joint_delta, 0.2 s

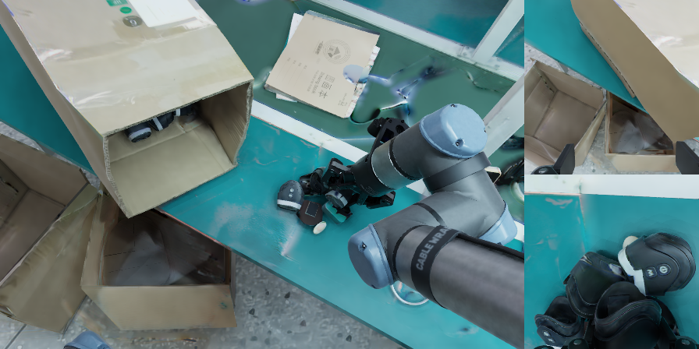R joints -67 -94 -140 -21 103 49, 421 -206 45, 15 31 -94, -39 -85 -34, 53. L joints -45 -52 -110 -86 71 42, 368 361 419, 48 2 -88, 0 -100 -2, 88. Camera 97 -16 756, 47 -5 -88, -6 -100 3

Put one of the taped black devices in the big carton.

R500520506475500500460
